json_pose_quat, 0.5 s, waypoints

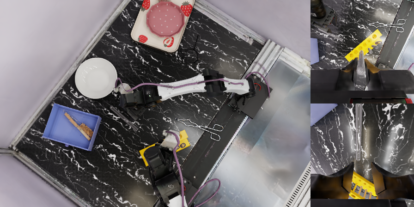R 370 104 90, 32 30 -90, -3 -94 -33, 44. L 165 163 266, 27 -61 -74, -93 -36 -5, 18. Camera 162 221 1494, 11 -15 -98, -82 -58 0
{"right": {"position": [0.370, 0.104, 0.090], "rotation": [0.162, -0.974, 0.043, -0.155], "gripper": 0.044}, "left": {"position": [0.165, 0.163, 0.266], "rotation": [0.182, 0.764, -0.537, 0.308], "gripper": 0.018}}

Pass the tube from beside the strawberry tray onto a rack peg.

{"right": {"position": [0.374, 0.119, 0.077], "rotation": [0.160, -0.969, 0.080, -0.172], "gripper": 0.045}, "left": {"position": [0.155, 0.165, 0.260], "rotation": [0.198, 0.771, -0.541, 0.271], "gripper": 0.004}}
